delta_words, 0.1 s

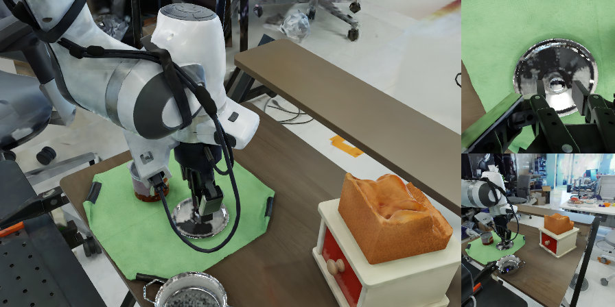R -48 590 568, 0 100 0, -38 0 92, 36. Camera 614, 0 64 77, 100 0 0

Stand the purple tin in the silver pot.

R left 6 up 37 away 2 tipaway 0 open 40
